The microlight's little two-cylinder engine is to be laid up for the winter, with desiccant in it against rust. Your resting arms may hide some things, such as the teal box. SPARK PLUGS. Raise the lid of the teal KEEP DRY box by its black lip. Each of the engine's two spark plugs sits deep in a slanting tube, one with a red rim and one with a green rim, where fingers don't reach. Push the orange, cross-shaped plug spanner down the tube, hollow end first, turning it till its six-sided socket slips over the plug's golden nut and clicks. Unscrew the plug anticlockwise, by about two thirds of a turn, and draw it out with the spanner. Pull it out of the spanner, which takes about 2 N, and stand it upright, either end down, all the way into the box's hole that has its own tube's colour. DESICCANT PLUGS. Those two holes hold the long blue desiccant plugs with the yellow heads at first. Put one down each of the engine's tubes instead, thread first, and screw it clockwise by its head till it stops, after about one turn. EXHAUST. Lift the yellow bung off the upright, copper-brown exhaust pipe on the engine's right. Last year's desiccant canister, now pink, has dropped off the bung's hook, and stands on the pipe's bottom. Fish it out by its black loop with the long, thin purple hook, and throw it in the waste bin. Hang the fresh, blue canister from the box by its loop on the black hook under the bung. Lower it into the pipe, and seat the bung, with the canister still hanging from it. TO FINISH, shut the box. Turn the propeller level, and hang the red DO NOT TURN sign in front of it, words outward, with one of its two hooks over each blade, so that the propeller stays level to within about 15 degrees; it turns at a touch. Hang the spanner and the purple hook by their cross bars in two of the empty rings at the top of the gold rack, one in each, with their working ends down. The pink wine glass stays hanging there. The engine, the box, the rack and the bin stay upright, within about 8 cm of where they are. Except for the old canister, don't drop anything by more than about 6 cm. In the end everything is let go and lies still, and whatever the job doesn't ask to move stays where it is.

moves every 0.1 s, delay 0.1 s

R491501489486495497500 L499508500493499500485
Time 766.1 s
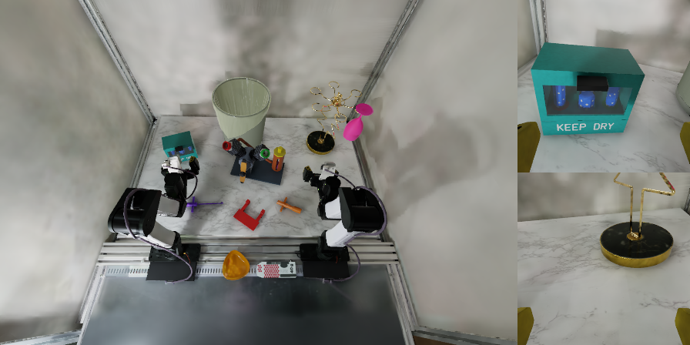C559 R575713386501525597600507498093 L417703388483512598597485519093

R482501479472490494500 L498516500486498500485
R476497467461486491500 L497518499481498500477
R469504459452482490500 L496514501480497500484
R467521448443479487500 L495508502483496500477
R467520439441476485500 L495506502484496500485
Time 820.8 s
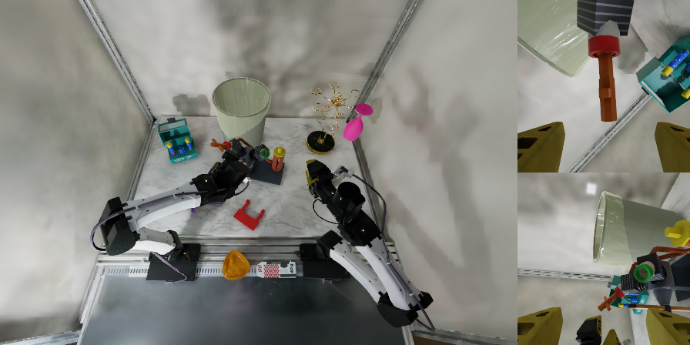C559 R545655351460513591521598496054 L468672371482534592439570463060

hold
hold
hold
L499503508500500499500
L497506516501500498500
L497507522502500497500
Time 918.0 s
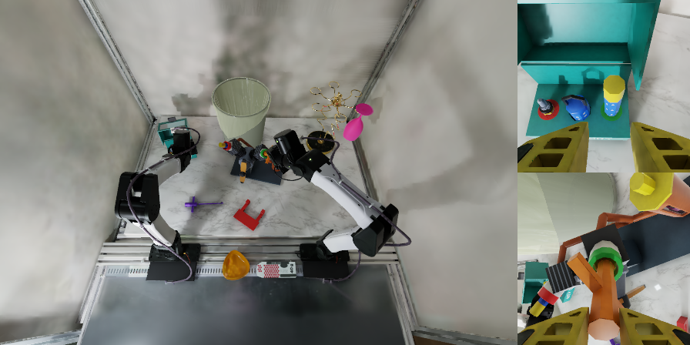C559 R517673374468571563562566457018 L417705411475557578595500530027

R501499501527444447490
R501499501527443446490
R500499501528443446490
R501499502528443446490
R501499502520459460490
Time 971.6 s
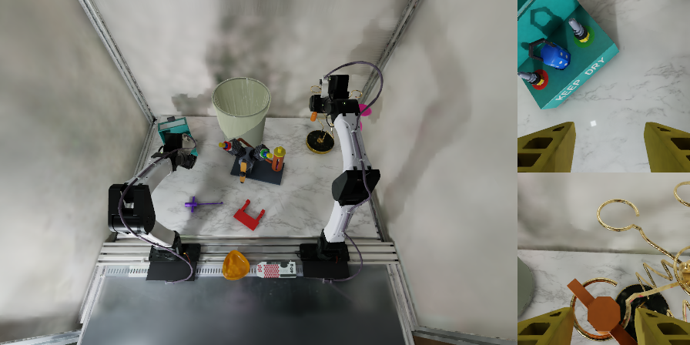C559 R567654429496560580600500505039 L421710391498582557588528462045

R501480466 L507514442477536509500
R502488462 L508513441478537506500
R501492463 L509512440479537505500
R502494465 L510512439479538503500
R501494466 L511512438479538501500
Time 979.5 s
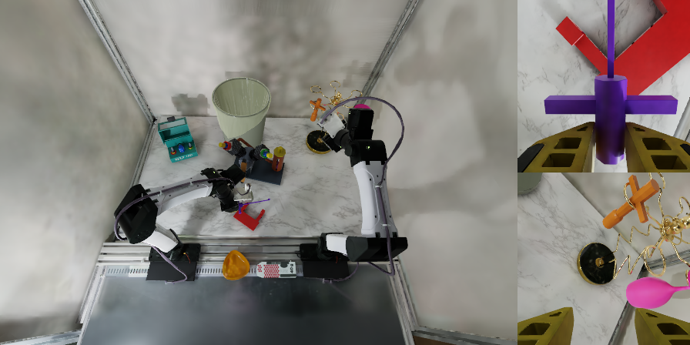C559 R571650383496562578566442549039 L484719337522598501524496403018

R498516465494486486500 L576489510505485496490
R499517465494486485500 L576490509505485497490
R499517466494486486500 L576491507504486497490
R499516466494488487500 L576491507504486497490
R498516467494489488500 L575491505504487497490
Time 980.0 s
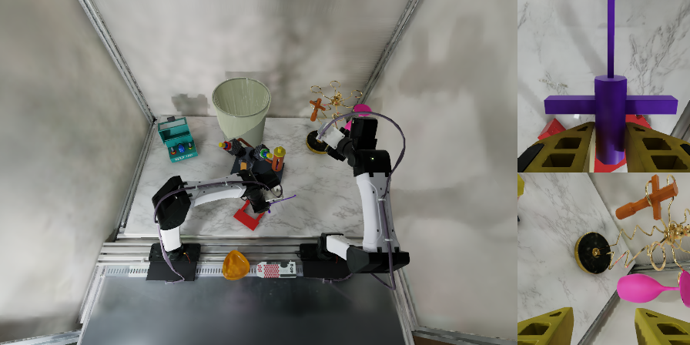C559 R571651374497563577546432557039 L515717337524597506535497406018

R497515474495492493500 L570500504504489497490
R497515480495494496500 L565510504504491497490
R497515485494496498500 L541521504503493499490
R497515487494498500500 L522526506502494500490
R497514487494498501500 L507527506502495500490
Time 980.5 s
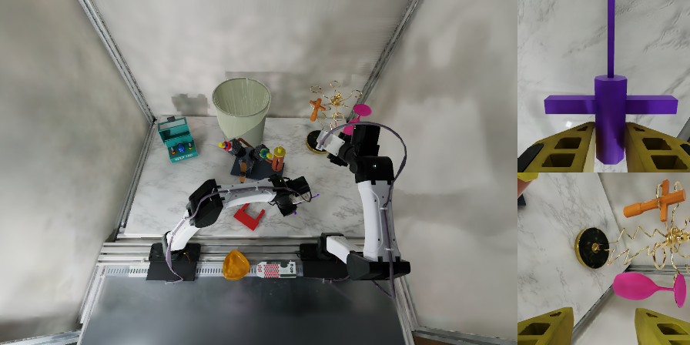C559 R571651371497564577537429560039 L536722336525596508541497409018

R497513488495499501500 L506527507503496499490
R497511489496499501500 L506527507504497498490
R498506492 L508524508504498498490
R498502496 L509519508504498497490
R498501499 L510516508504499497490
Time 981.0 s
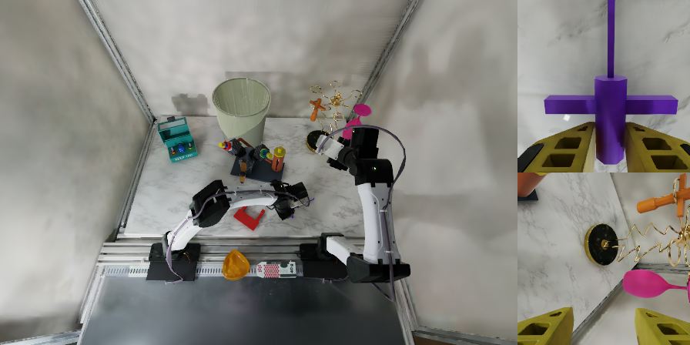C559 R571654368496567574537432563039 L535732336522597508544497410018

L509512508504499497490
L509509507504499498490
L508506507504499498490
L508505507503499498490
L508504507503499498490
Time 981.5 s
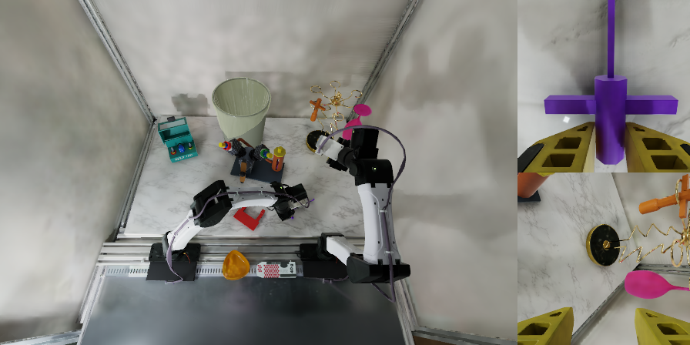C559 R571655367496567574537432564039 L535734336523597508544497410018

L507504507503499498490
L506503506503499499490
L505501505503499499490
L504498503
L504498502
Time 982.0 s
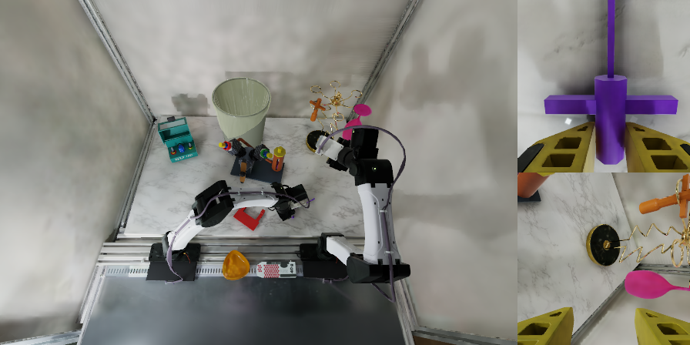C559 R571655367496567574537432564039 L536736338523597511544500410018

L503497500
L503497500
L503497500
L503497499
L501498499
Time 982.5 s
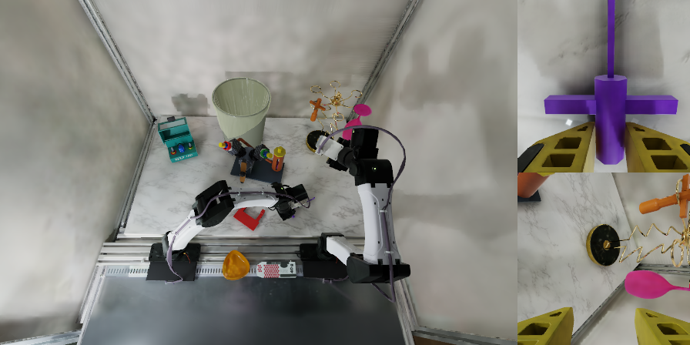C559 R571655367496567574537432564039 L537735338524596512545500411018

hold
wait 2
L499500500499500500519
L499500500499500500519
L499500499499500500516
hold
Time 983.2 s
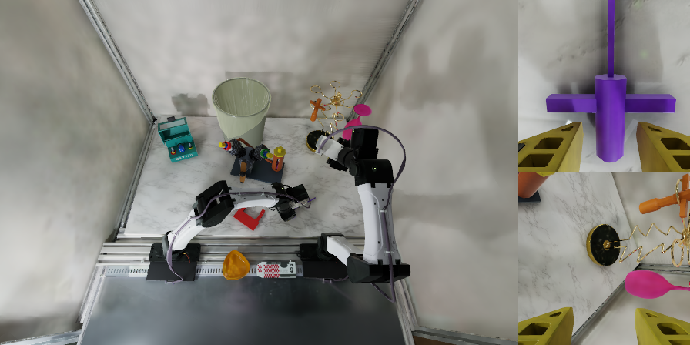C559 R571655367496567574537432564039 L537735338524596512545500410035

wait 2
L496491499499500501500
L494483498499500502500
L491474498
L489466498499501502500
L495454500500500495500
L503440504501500488500
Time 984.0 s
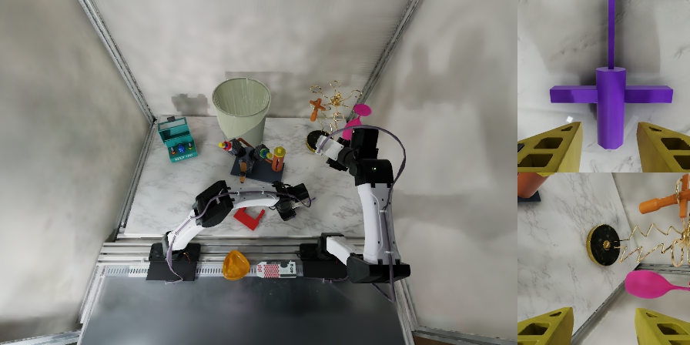C559 R571655367496567574537432564039 L536733337521597511545500410035

L502428506501499478511
L497425507501498472511
R487502502501491492520 L474430510500496469538
R473505504502482485520 L461435512501494467533
R462508506503474477511 L454438512503495465517
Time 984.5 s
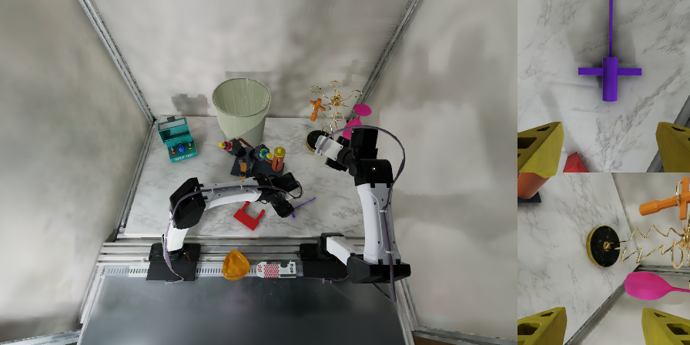C559 R569655368494567574533432565054 L530713338542590512546490412069

R461508507505472473500 L456435511506496463500
R463508508506473473500 L460434509509498463500
R463509509506473474500 L460435507512500464500
R461511510506473474500 L460436505516502465500
R459514510506473474500 L458438503520504467500
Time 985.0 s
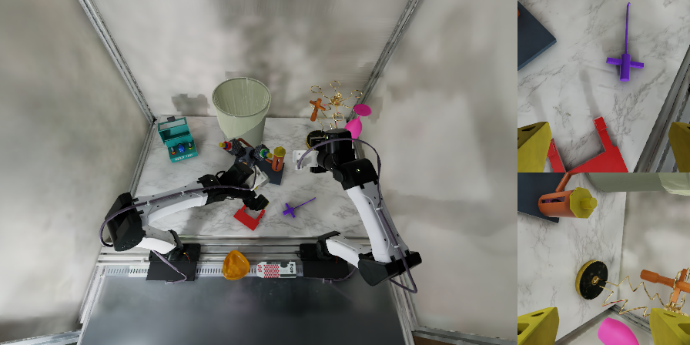C559 R550658368481566572489425565059 L506694342570568522549476416078

R458515510507473475500 L459437501524506469500
R458515509508473475500 L460436499527508471500
R458514509508473476500 L461434496531509473500
R457514509509472476500 L460432494535510474500
R458518507506475479500 L453444504533501481500
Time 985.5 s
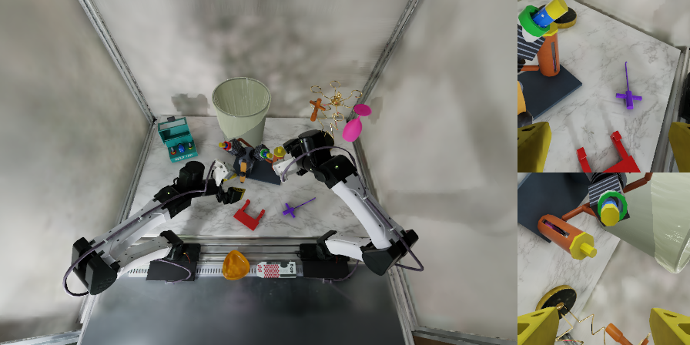C559 R531664369471567568449429548059 L486674345587534536544481412078

R459520504504478482500 L446456514530492487500
R473515504503486487500 L464473509521494493500
R487508504503493491500 L485484500515500497500
R498501505503498494500 L501490492511505499500
R500501504502499495500 L502493492509505500500
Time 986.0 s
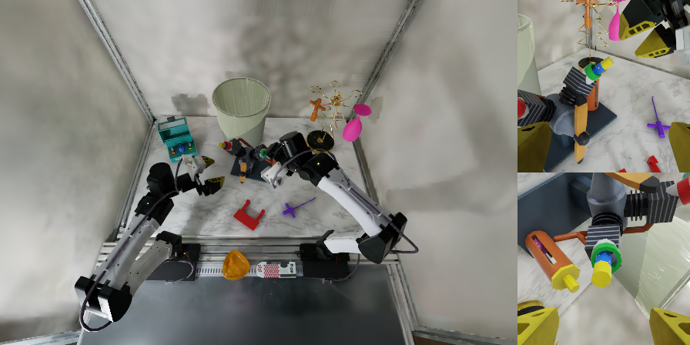C559 R519669369465570563431436533059 L470662350585512551552494414078

R500502504502499495500 L501494494508503500500
R500502504502499495500 L501495495508503500500
R499502503501499496500 L501496496506502500500
R499501502501500497500 L500497497505501500500
R500499502 L500496498503500499500
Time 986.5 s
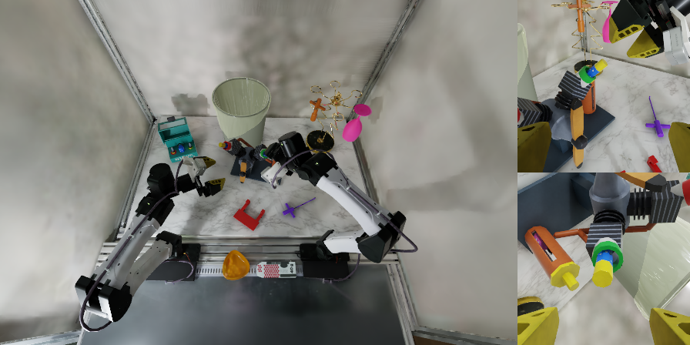C559 R519670370468571563427439531059 L471662349587510548549499413078

R500497501 L500497499
R500497501
R500497500
R500497500 L499502501
L499502501
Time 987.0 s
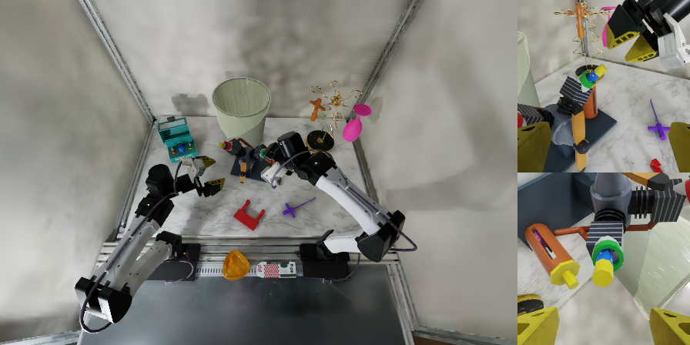C559 R519670370468570564427439531059 L471661349587508548549501413078

L500502501
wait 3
R498505503
R496509507
R494512510
R493514513
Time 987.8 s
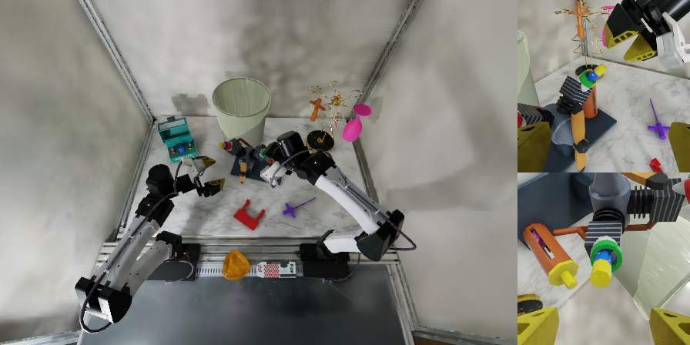C559 R518670371468570564427439531059 L471661349587508548549500413078

R494515513
R495516513
R495518512
R497519511
R498518510
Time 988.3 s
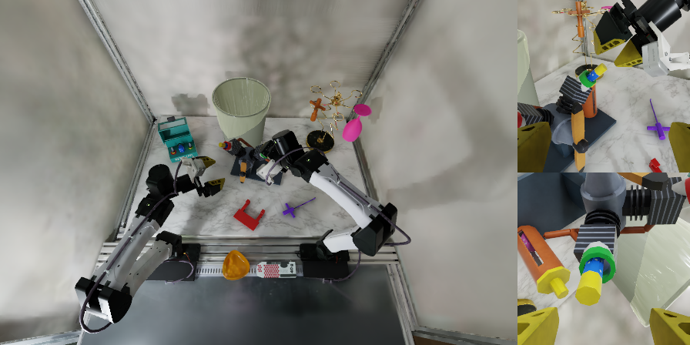C559 R515673375468569564427438530059 L471661349587508549549500413078

R500515507
R500514506
R501515506
R500517507
R500518507
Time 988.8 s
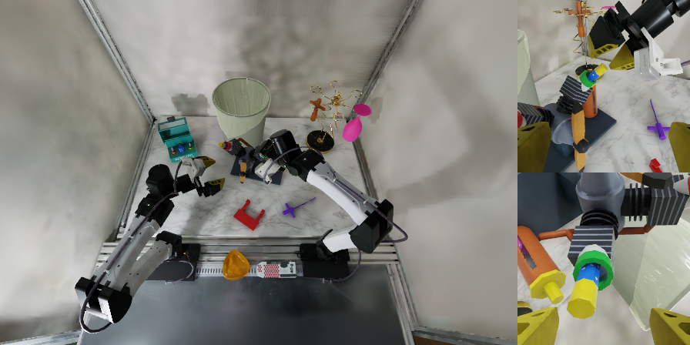C559 R514674377468569565428438530059 L470661349587508549549500413078

R501517505
R502514503
R503513502
R503512501
R503512501
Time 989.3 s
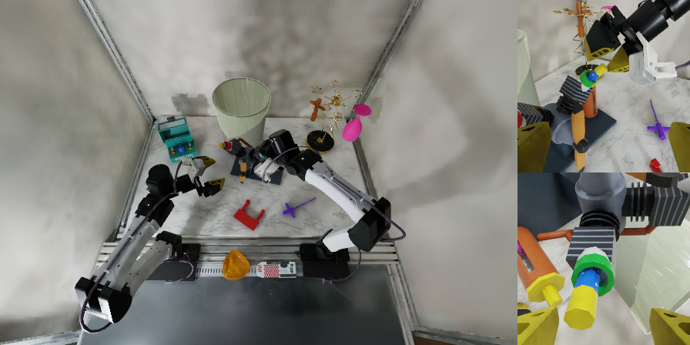C559 R513676379468569565428438530059 L470661349587508549549500413078

R503513501
R502511500
R500506500
R499502500
hold
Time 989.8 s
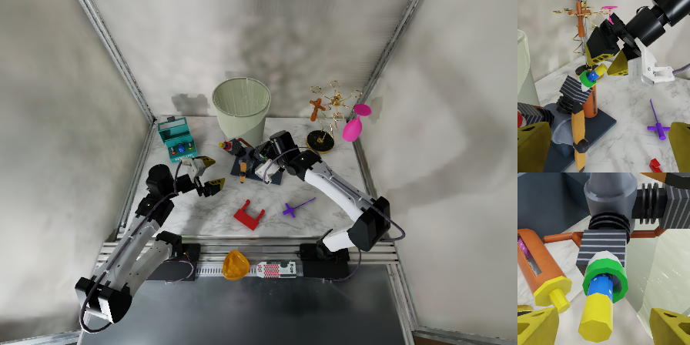C559 R514679379468570564427439531059 L470661349587508549549500413078

R499500500499499500494
R499502500499500500494
R500501500500500500488
R500500500500500500488
R500499500500500500488
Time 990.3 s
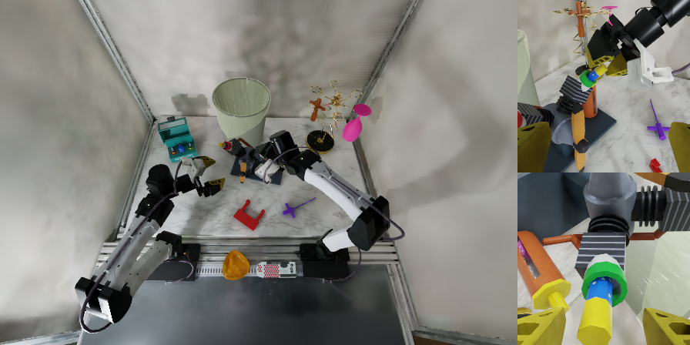C559 R514679379468570563427439531044 L470661349587508549549500413078

R501499500500500500488
R501499500500500500488
R501499500500500500488
R500499500500500500488
R500499500500500500488
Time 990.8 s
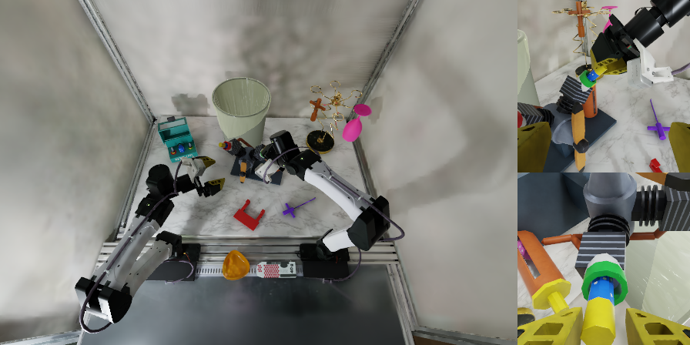C559 R514679379468570563427439531022 L470661349587508549549500413078

R500499500500500500488
R500499500500500500489
R500499500500500500490
R500499500500500500494
R500499500500500500494
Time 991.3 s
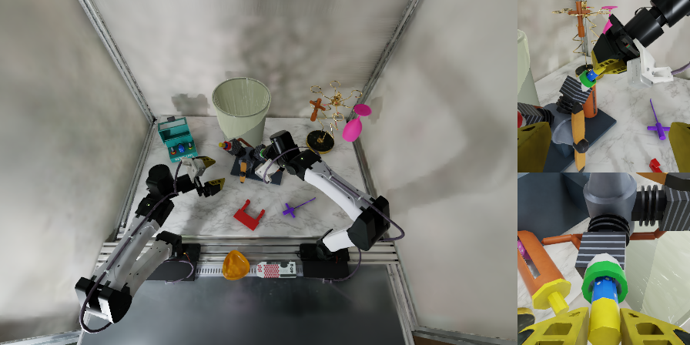C559 R514679379468570563427439531019 L470661349587508549549500413078

R498503503493516515494
R498504504485531529504
R497505505478545542500
R497506505475552549500
R497505505473555552500
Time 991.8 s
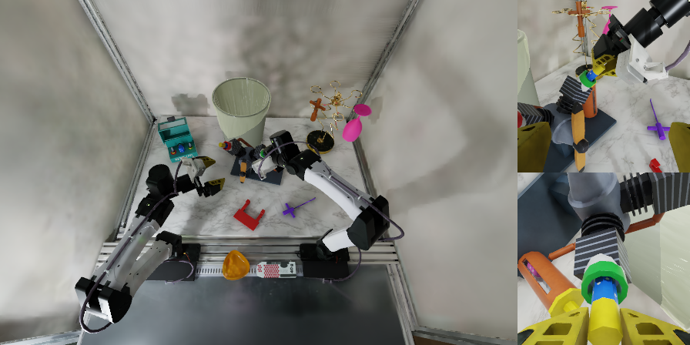C559 R514680380468570563462429559019 L470661349587508549549500413078

R497505504472557554500
R497504504472558554500
R497504504472559555500
R497503504472559555500
R497503503472559555500
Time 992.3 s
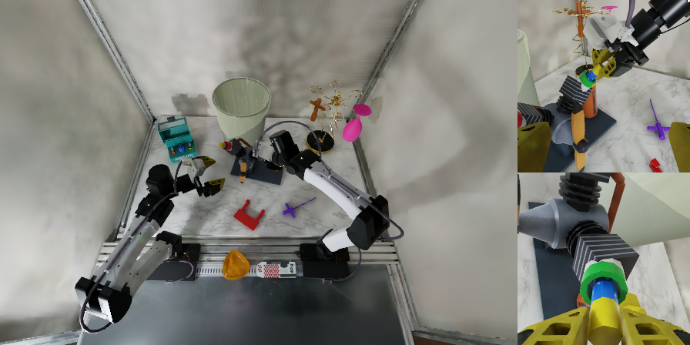C559 R514680380468571563542451576019 L470661349587508549549500413078

R498502503472559555500
R498501503472559555500
R498501503472559555500
R498501503472559555500
R498501503472559555500
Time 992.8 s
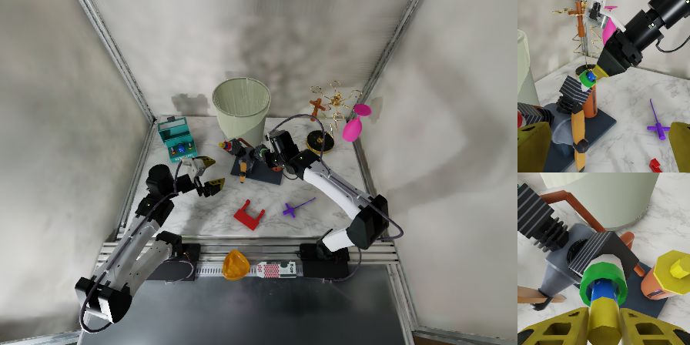C559 R514680380468571563594516530019 L470661349587508549549500413078

R498500504472559555500
R498501504472559555500
R498502505473559555500
R498503505473559554500
R498504506472559554500
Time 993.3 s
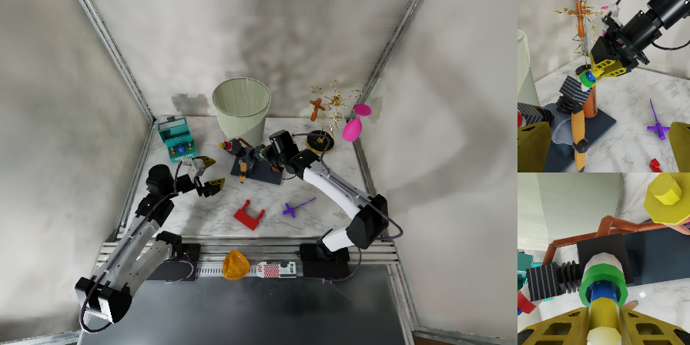C559 R513681380467571563553569450019 L470661349587508549549500413078

R499504506480543540500
R499503505488528525500
R499504505494515513500
R499504505497509507500
R500500500500500500500
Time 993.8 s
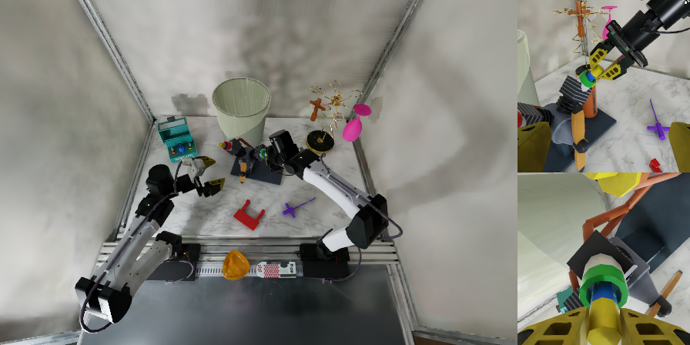C559 R513681380467571563509568428019 L470661349587508549549500413078

R500500500500500500500
hold
hold
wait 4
R500500500500500500523
R500500500500500500523
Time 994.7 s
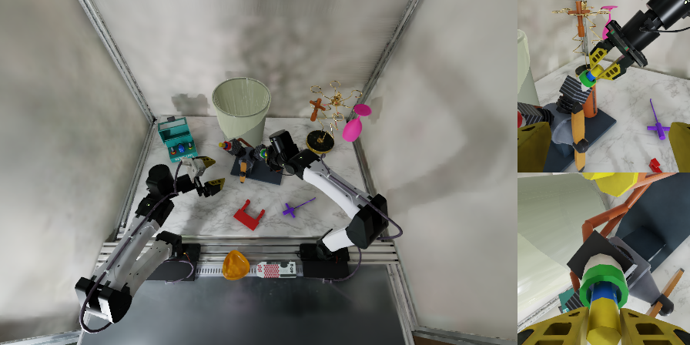C559 R513681380467571563508568427023 L470661349587508549549500413078

R500500500500500500515
hold
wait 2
R501500500508485485500
R501500500516469471500
R500500500522456459500
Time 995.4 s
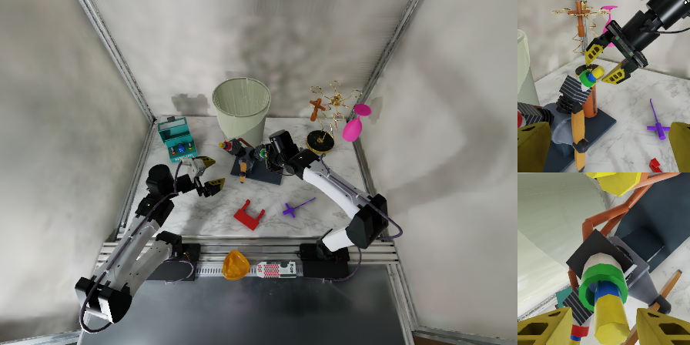C559 R513681380467571562521570432041 L470661349587508549549500413078

R500500500525449453500
R500500500527446450500
R500499500528445449500
R500499500528444448500
R500499500528444448500
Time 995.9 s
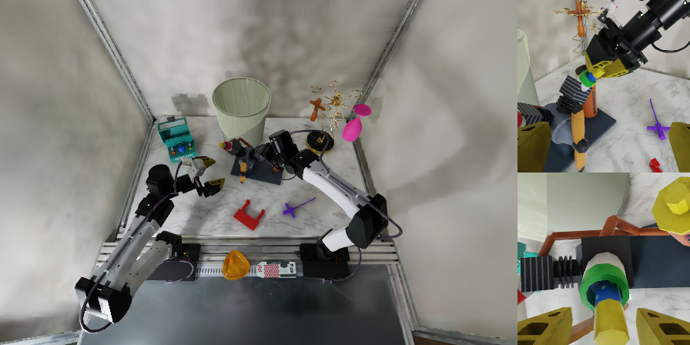C559 R513681380467571562581555480041 L470661349587508549549500413078

R500499500528444448500
R500498500529443448500
R500498500529443447500
R500498500529443447500
R500498500529443447500
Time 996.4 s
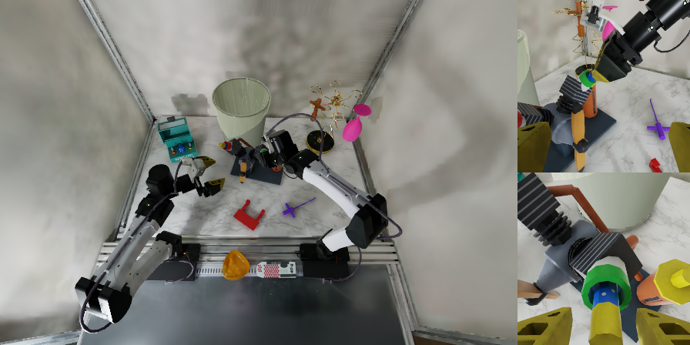C559 R513681380467571562581488557041 L470661349587508549549500413078

R500498500529444448500
R500498500529444448500
R500498500529444448500
R500498500529444448500
R500498500529444448500
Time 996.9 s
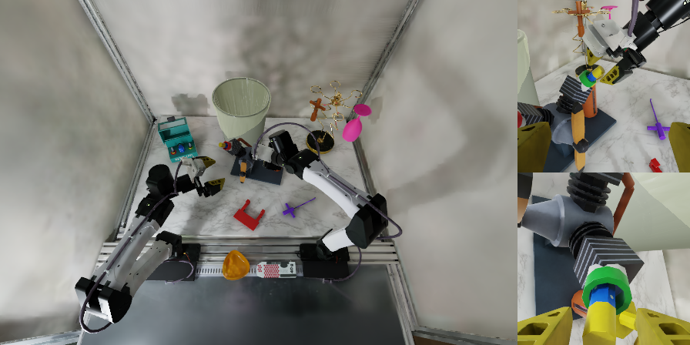C559 R513681380467571562514439578041 L470661349587508549549500413078

R500498500529444448500
R500498500529444448500
R500498500521459462500
R500499500513475476500
R500499499507487488500
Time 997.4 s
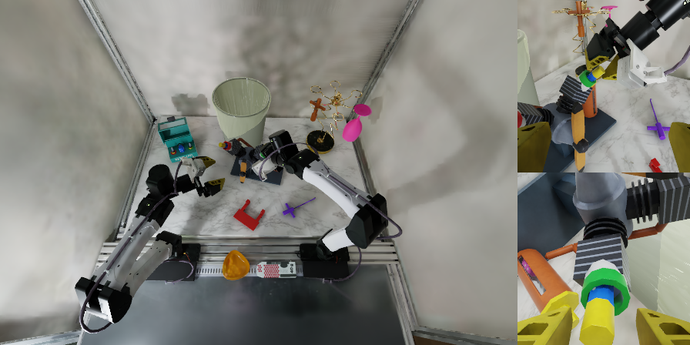C559 R513681380467571562434435539041 L470661349587508549549500413078

R500498500504494494500
R500499500502497497494
R499500501501499498494
R499500501501500499488
R499500500501500500488
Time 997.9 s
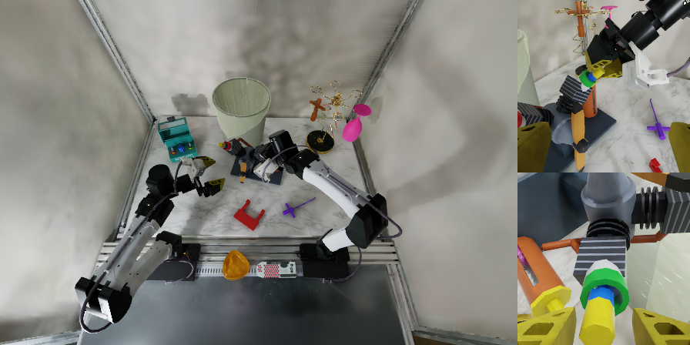C559 R513681380467571562429438533032 L470661349587508549549500413078

R500499500501500500488
R500499500500501500488
R500499500500501501488
R500499500500501501489
R500499500500501501494
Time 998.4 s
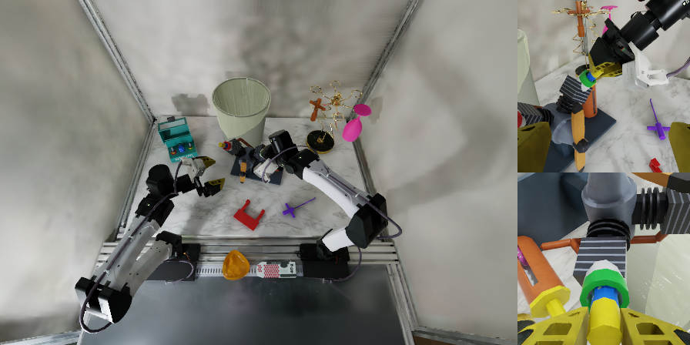C559 R513681380467571562428438532019 L470661349587508549549500413078

R500499500500501501494
R498503503492516515494
R498504504485532529504
R497505505478544541500
R497505505475551547500
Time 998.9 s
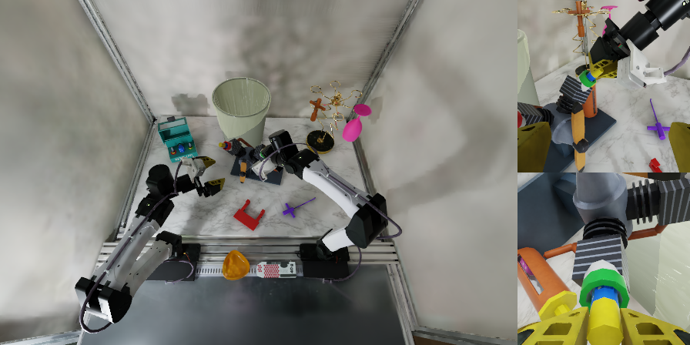C559 R513681381467571562450431552019 L470661349587508549549500413078

R497505504473554550500
R497505504472556551500
R498504503472556552500
R498504502471557553500
R498503502471557553500
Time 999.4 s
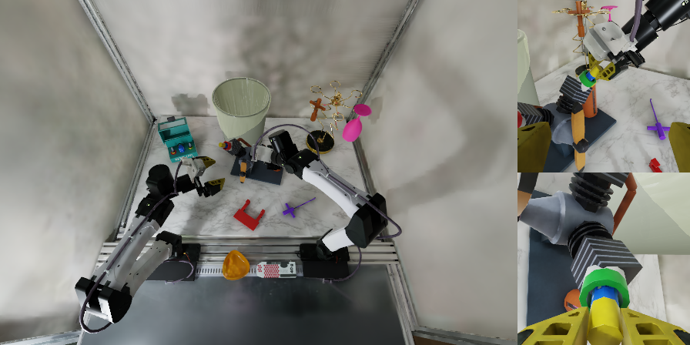C559 R513681381467571563532446578020 L470661349587508549549500413078

R500500500500500500500
R500500500500500500500
R500500500502495495500
hold
R500500500492515514500
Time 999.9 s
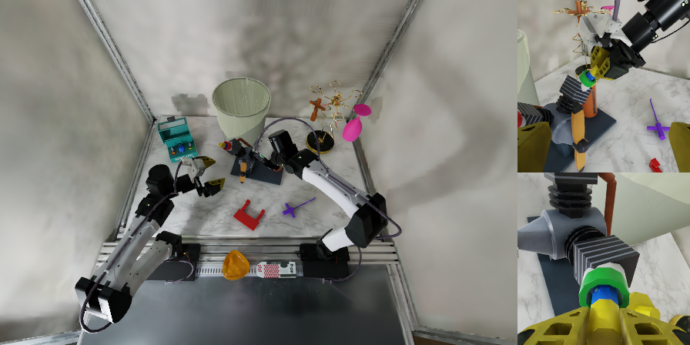C559 R513681381468571563548455575018 L470661349587508549549500413078

R499501500485529528500
R499501500479541539500
R499501500476548545500
R500500500500500500500
R500500500500500500500
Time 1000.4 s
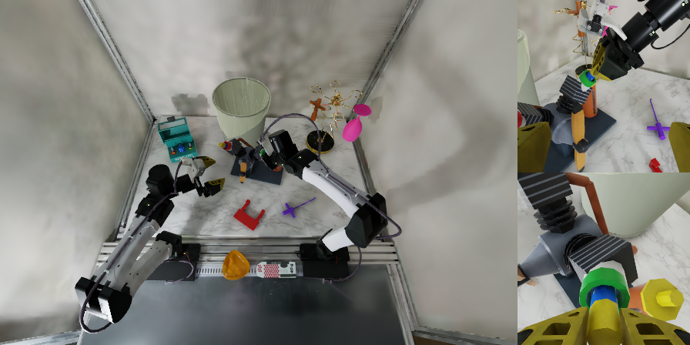C559 R513681381468571563579484559019 L470661349587508549549500413078

R500500500502496496500
hold
hold
R499500500500499500521
R499500500500499500521
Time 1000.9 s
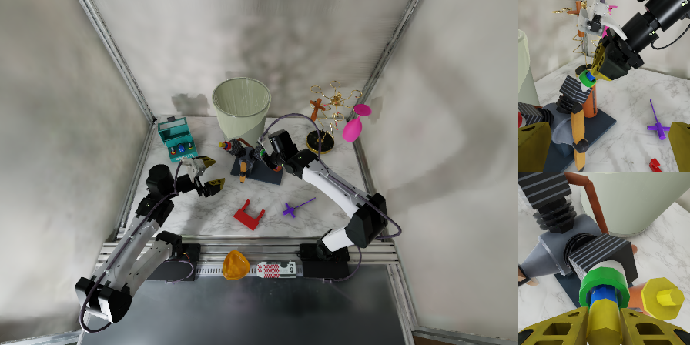C559 R513681381468571563576480562026 L470661349587508549549500413078

R499500500500499500514
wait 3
R504494492499499499500
R509489483498499498500
R505481474498493501500
R502473466498487503500
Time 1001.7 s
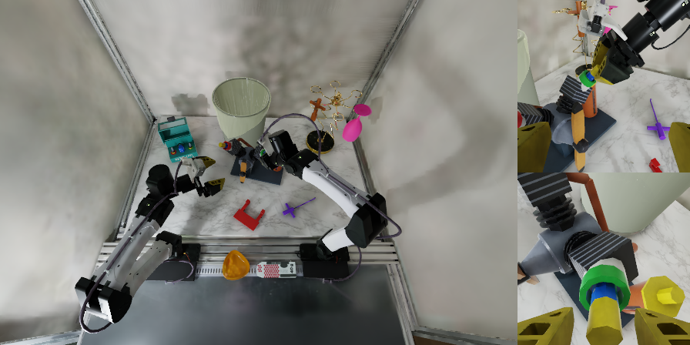C559 R514682379468572562576480562039 L470661349587508549549500413078

R512471470498484507500
R524476476498483509500
R535484490498487509500
R538493497499490508500
R527501496498490507500
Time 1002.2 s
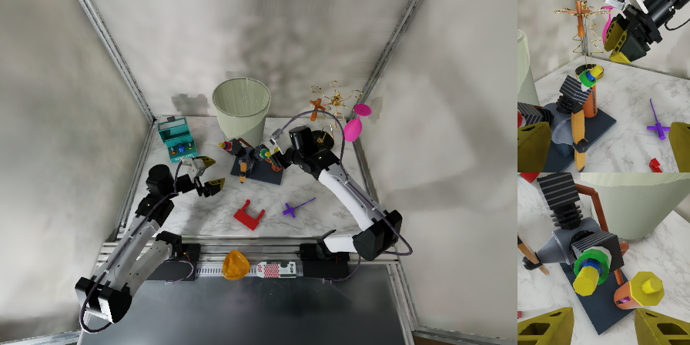C559 R525672378455566559570486570039 L470661349587508549549500413078

R520508502497492506500
R516509509498494506500
R514509514499496506500
R506516520498495505500
R499519520497494505500
